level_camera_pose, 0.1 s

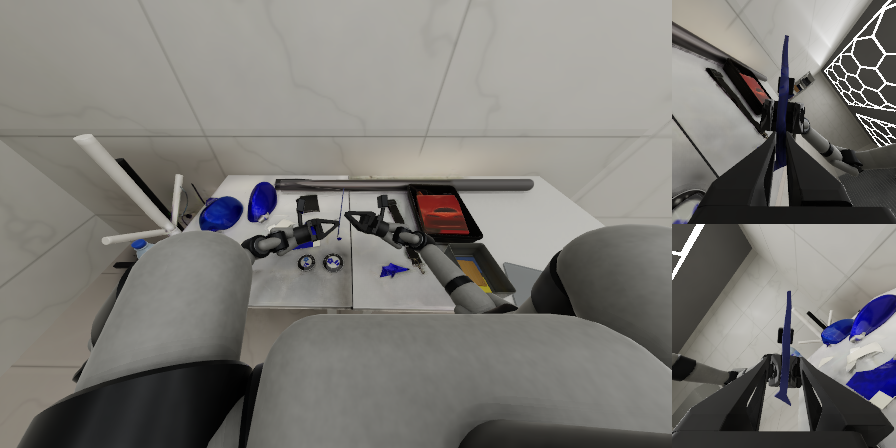R 42 427 453, -91 -38 18, -16 72 68, 39. L -3 443 426, 94 -6 34, 17 -77 -61, 12. Base. Camera 648, 0 72 69, 100 0 0
R510607363409462518484572568039 L499611356594494534517423439012 B500500500

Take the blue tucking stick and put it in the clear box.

R507606363409463518484572568040 L499611356594494534517423439000
